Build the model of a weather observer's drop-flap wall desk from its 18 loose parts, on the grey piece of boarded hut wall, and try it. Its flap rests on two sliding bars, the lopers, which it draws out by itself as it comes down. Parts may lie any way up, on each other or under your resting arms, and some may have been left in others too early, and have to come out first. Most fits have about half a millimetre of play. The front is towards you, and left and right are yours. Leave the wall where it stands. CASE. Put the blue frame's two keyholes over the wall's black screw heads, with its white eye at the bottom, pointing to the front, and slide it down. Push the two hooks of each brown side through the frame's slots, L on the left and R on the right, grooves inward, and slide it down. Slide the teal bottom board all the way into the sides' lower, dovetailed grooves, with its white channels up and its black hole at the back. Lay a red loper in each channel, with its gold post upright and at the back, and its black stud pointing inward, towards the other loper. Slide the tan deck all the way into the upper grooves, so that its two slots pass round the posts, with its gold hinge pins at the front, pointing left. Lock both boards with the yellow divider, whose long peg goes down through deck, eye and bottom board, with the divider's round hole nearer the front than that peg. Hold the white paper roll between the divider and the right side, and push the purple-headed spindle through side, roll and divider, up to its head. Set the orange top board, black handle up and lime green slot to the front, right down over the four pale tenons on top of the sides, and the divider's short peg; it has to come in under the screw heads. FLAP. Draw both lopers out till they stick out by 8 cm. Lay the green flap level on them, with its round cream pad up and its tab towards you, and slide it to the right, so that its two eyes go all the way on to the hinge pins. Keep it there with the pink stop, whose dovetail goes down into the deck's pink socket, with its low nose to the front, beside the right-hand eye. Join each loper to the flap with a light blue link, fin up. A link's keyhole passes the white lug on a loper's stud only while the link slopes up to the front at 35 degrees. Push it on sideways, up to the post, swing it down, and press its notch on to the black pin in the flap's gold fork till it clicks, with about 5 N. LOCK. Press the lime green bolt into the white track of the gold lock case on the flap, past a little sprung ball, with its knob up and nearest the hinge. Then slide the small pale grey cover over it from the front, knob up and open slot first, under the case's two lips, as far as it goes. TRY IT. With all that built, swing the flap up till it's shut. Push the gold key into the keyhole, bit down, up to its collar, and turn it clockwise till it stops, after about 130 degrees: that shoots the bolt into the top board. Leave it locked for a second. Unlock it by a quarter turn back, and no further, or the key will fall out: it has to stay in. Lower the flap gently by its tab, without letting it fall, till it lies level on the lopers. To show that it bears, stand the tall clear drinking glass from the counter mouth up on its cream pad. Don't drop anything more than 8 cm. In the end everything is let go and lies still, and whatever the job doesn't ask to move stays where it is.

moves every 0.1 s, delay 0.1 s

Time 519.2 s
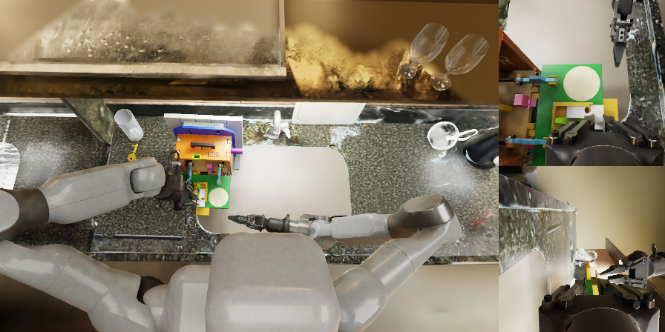C570 R485775306401501517499400500020e620708289 L462770316537593500495502400014e383641277

L500499506
L500500507
L500500505
L500500505
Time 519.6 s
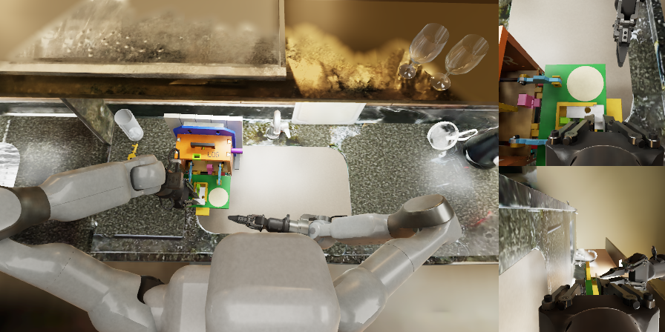C570 R485775306401501517499400500020e620708289 L462770318537593500495502400014e384641278

L501499506
L500499507
L500500505
L500500504
